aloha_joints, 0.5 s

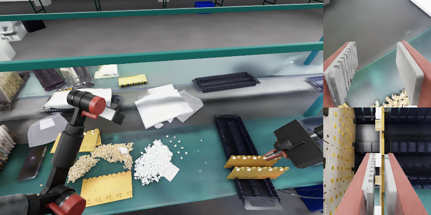R joints 131 -44 -97 -79 78 116 -78, 400 -414 120, 0 50 -86, 100 0 0, 6. L joints -115 -107 113 -100 10 100 3, 597 221 126, 48 -14 -87, -41 -91 -7, 32. Torso joints 540. Base. Head 0 45. Camera 108 2 685, 71 0 -70, 0 -100 0
[-2.007, -1.873, 1.969, -1.742, 0.175, 1.740, 0.049, 0.45, 2.280, -0.765, -1.685, -1.379, 1.369, 2.023, -1.365, 0.09, 0.540, 0.000, 0.000, 0.000, 0.000, 0.786]

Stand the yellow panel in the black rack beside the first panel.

[-2.237, -1.736, 1.524, -1.312, 0.203, 1.818, 0.048, 0.44, 2.280, -0.765, -1.685, -1.380, 1.369, 2.023, -1.364, 0.00, 0.540, 0.000, 0.000, 0.000, 0.000, 0.784]
